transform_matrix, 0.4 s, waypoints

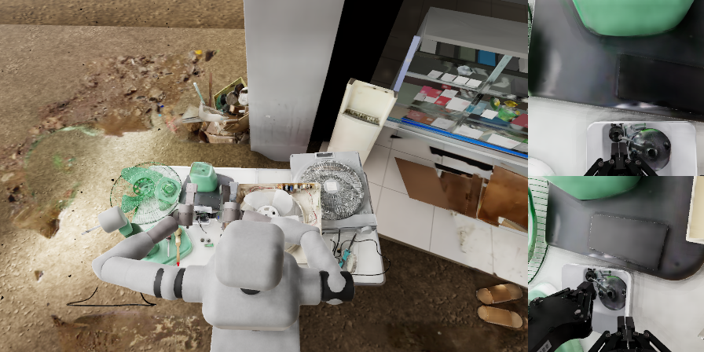R 381 229 41, 25 50 -83, 4 -86 -50, 1. L 406 306 15, 40 2 -92, 0 -100 -2, 0. Camera -157 -31 1347, 51 0 -86, 2 -100 1
right matrix: 0.968 0.044 0.245 0.381 -0.087 -0.862 0.499 0.229 0.234 -0.505 -0.831 0.041; gripper: 0.001
left matrix: 0.916 0.000 0.401 0.406 -0.008 -1.000 0.019 0.306 0.401 -0.021 -0.916 0.015; gripper: 0.000

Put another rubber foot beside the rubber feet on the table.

right matrix: 0.968 0.043 0.245 0.381 -0.088 -0.863 0.498 0.228 0.233 -0.503 -0.832 0.041; gripper: 0.000
left matrix: 0.962 -0.010 0.273 0.388 -0.014 -1.000 0.011 0.303 0.272 -0.015 -0.962 0.012
